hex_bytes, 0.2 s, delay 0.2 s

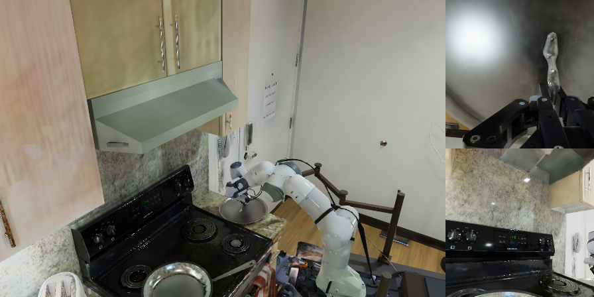R 136 1286 1877, 17 96 24, -86 3 51, 11. Camera 1340, 0 43 90, 100 0 0

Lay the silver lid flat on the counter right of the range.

7FA7FF7FA7F47FC7EFFFF
